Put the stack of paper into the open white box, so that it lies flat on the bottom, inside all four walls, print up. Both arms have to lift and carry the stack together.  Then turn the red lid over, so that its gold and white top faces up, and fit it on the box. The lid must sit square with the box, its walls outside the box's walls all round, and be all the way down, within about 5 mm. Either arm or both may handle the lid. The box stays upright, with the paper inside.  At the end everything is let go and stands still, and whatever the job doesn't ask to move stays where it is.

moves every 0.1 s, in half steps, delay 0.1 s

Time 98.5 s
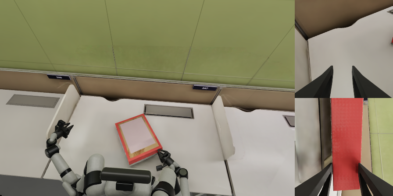C552 R524790352433513573495401513041e553754243 L361758389536539585588517455030e407754283

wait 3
R499500498
R501500497
R502500496
R501500494e472512497
R501500494e473512499
hold
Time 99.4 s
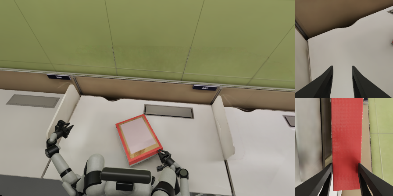C552 R525790351433513573495401512041e551754242 L361758389536539585588517455030e407754283

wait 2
R500508500
R500512500
R498514501
R500516500e478514510
R500514500e472516509
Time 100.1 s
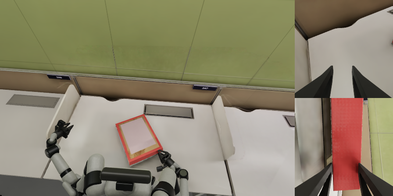C552 R525792351433512573495401512040e549756243 L361758389536539585588517455030e407754283

R501514502
R501516502
R501518502
R500518500
R500522500e485510510
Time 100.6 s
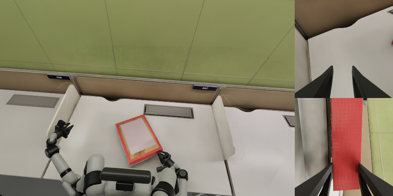C552 R525793350433511573497401511040e545758244 L361758389536539585588517455030e407754283

R499522498e482510509
R500518500
R502512499
R502512499
R502512499
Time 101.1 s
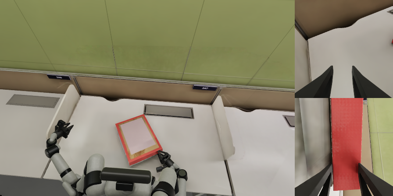C552 R525794351433510574497401511040e543759245 L361758389536539585588517455030e407754283

R502512499
R502510499
R500500500500500500490
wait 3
R500496500497500499516
R502492499496500498516
R499488498496500498515
R494478499
R497482502499500503500e478508500
R497488502496500501500e475508502
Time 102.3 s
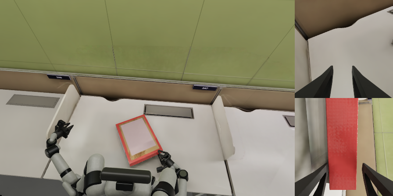C552 R525796350433516573493402516055e543759244 L361758389536539585588517455030e407754283

R495490508496502501500
R494492506494500499500
R496492505494500499500
R496492505497500499500e483506504
R496496505496500501500e480508506
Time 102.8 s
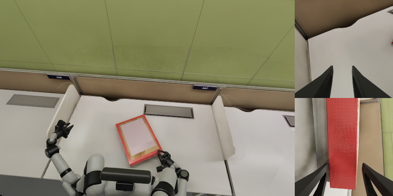C552 R525798350434525571490403524055e540760244 L361758389536539585588517455030e407754283

R497496507496500501500
R498494508494500499500
R498494508494502499500
R497494509496502498500
R498494508496500498500
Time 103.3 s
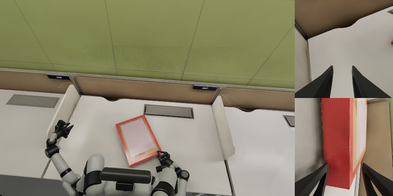C552 R524801350435533568487406532055e538760245 L361758389536539585588517455030e407754283

R498494511496500498500
R499496510494502499500e490506507
R499496513496502498500e488506508
R497494514497502499500
R495494510496500501500
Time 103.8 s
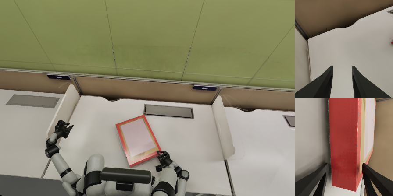C552 R525804350437541566483410540055e537761245 L361758389536539585588517455030e407754283

R499488506
R498486501
R502486499
R503486498
R502486496e484502498
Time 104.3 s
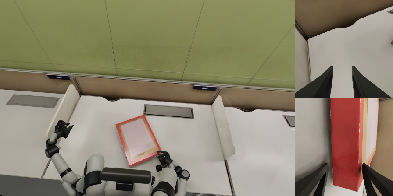C552 R525804350437543565483411542055e537761245 L361758389536539585588517455030e407754283

R500484493e482502498
R501486494
R498490497
R496488501
R495486503
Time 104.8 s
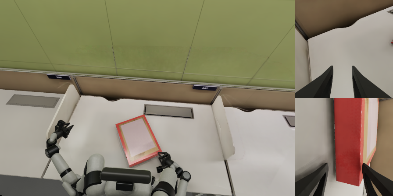C552 R526804348437543565483411542055e535761245 L361758389536539585588517455030e407754283

R496486505
R496486505
R496486505
R495488503
R497494502
R498496501
hold
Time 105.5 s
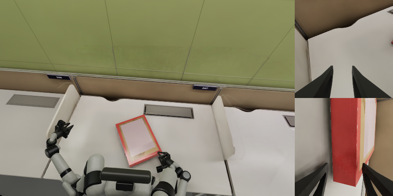C552 R526803348437542565483410541055e535761244 L361758389536539585588517455030e407754283

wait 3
R507488493495500496500
R514476489490500495500
R526458485481500489500
R535450484474500486500
R533440485471498485500e546472475
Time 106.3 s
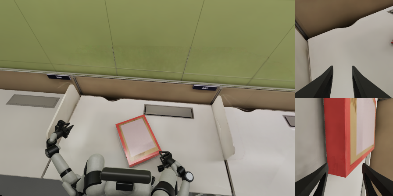C552 R529795346438548562481414548055e539758241 L361758389536539585588517455030e407754283

R532444487469498485500e540476484
R531438492471500485500
R532438494471500485500
R523452495476498489500
R517468494482498490500e504504514
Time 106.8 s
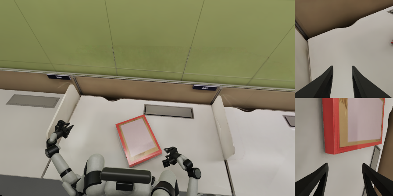C552 R537779344444568548473430566055e550752237 L361758389536539585588517455030e407754283

R509486496490500495500e487514513
R509488506
R506496506
R505498504
R505498504
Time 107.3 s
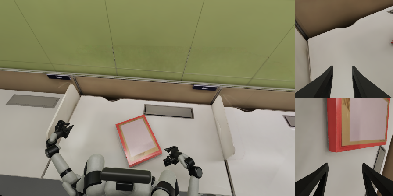C552 R538776343445572543470435570055e550752238 L361758389536539585588517455030e407754283

R505500504
R504500502
hold
hold
hold
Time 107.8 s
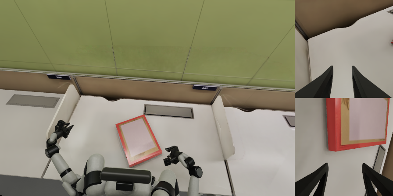C552 R538776343446572543471435570055e550752238 L361758389536539585588517455030e407754283

hold
hold
hold
hold
hold
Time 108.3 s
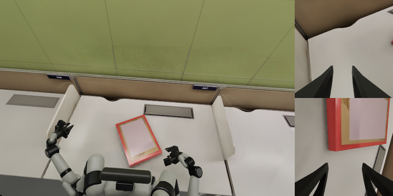C552 R538776343446572543471435570055e550752238 L361758389536539585588517455030e407754283

hold
hold
hold
hold
hold
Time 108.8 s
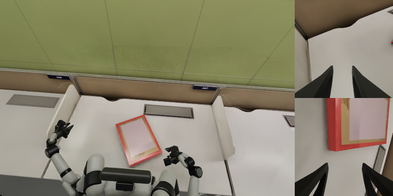C552 R538776343446572543471435571055e550752238 L361758389536539585588517455030e407754283

done
